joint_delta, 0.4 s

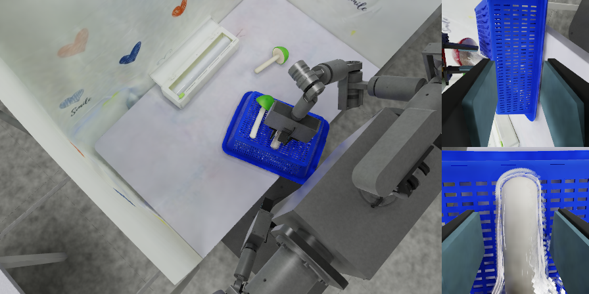R joints 135 -94 32 100 -135 109 -33, 233 -108 137, 2 23 -97, 94 33 10, 42. L joints 112 64 -26 -120 2 23 97, 113 90 129, 31 -85 -42, -15 39 -91, 28. Camera 142 271 1234, 18 -19 -96, -72 -69 0

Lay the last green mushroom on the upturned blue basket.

R558509614514601552520501 L500495500505495489500501
